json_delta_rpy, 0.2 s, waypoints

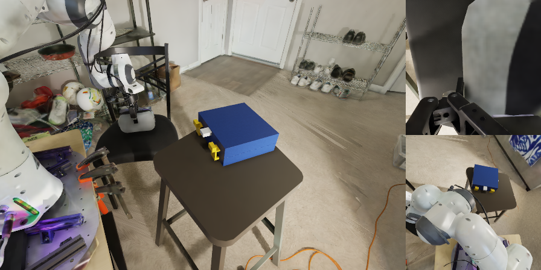R 396 471 -214, 1 -15 -99, 35 92 -14, 76. Camera 223 -494 441, 41 65 -64, 86 -52 3

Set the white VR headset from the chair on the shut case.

{"arm": {"position": {"x": -2.7, "y": -19.6, "z": 85.4}, "rotation": {"roll": -0.6, "pitch": 1.1, "yaw": -0.3}, "grip": 0.41}}
